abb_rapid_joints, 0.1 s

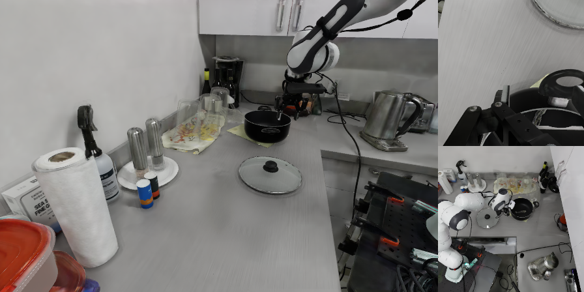R joints -9 21 -12 -118 5 142 22, 566 -212 171, 5 -2 -100, 72 69 2, 70. Camera 238 655 501, 56 -68 -47, -77 -64 2
MoveAbsJ [-9.4,20.7,-11.5,-118.4,5.1,142.2,22.3], vmax, fine, tool0;
g_MoveTo 70.5;

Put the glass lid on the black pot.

MoveAbsJ [-3.2,12.4,-9.7,-132.5,-0.4,149.7,24.4], vmax, fine, tool0;
g_MoveTo 69.9;
